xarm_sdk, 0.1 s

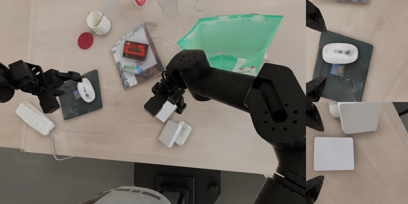R 358 -36 34, -26 31 -92, 62 78 8, 92. L 425 362 114, 0 0 -100, -50 87 0, 92. Camera 297 -200 851, 8 26 -96, 2 -96 -26
right.set_servo_cartesian([357.9, -35.9, 34.3, 174.8, -23.2, 143.4])
right.set_gripper_position(850)
left.set_servo_cartesian([425.2, 361.7, 114.4, 179.9, -0.2, -149.9])
left.set_gripper_position(847)

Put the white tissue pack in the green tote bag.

right.set_servo_cartesian([359.0, -35.3, 17.8, 174.9, -24.3, 143.3])
right.set_gripper_position(846)
